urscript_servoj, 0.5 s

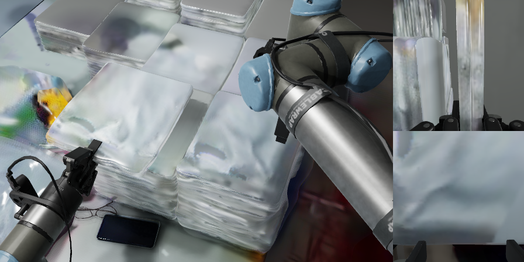R joints -134 -75 -106 -91 90 -41, 181 -607 310, 0 0 -100, -4 -100 0, 87. L joints -115 -146 -70 34 24 -88, 553 -420 279, 1 -100 0, 0 0 100, 21. Camera 151 0 971, 24 -60 -76, -93 -37 0
servoj([-2.3331, -1.3107, -1.8498, -1.5803, 1.5686, -0.7226]) # right
rq_move(2) # right
servoj([-2.0054, -2.5537, -1.2206, 0.6001, 0.4153, -1.5421]) # left
rq_move(195) # left

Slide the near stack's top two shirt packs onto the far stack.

servoj([-2.4468, -1.2196, -1.9475, -1.5744, 1.5638, -0.8368]) # right
rq_move(1) # right
servoj([-1.9890, -2.5946, -1.1321, 0.5522, 0.4069, -1.5409]) # left
rq_move(254) # left
